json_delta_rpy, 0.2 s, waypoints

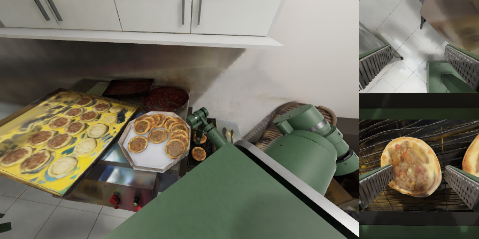R 458 -492 10, 10 -16 -98, -53 83 -19, 84. L 446 430 268, 30 -2 -95, -1 -100 2, 85. Base. Head -36 45. Camera 99 -35 792, 57 -42 -71, -59 -81 0

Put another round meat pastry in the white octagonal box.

{"right": {"position": {"x": 4.6, "y": 3.1, "z": 0.1}, "rotation": {"roll": -0.1, "pitch": 0.0, "yaw": -14.9}, "grip": 1.00}, "left": {"position": {"x": 0.1, "y": 0.2, "z": -0.3}, "rotation": {"roll": -0.1, "pitch": 0.0, "yaw": 0.0}}}
